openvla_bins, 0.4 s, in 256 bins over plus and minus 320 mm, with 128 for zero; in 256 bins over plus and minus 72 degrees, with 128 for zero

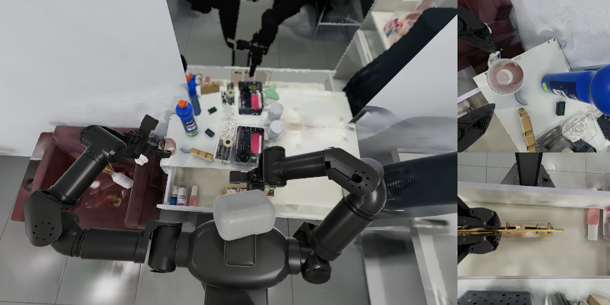R 96 177 1016, -16 36 92, 2 -93 37, 4. L -310 -25 983, 23 -1 97, 84 51 -19, 92. Camera 1018, 0 -36 -93

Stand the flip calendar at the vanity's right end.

143 116 113 110 120 136 0 128 128 128 128 128 128 254
